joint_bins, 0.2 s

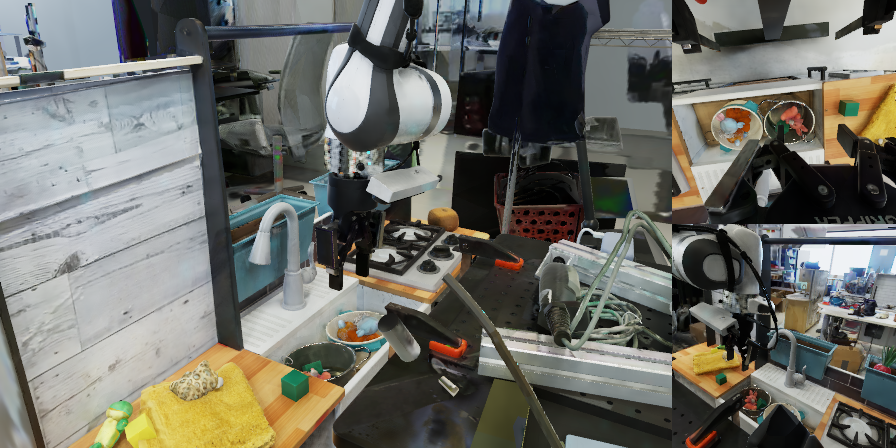R joints -1 33 3 -135 11 166 -6, 484 34 255, -3 9 -100, 5 99 9, 67. Camera 80 676 646, 52 -77 -37, -83 -56 0

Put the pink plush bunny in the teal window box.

127 147 128 145 127 127 126 192
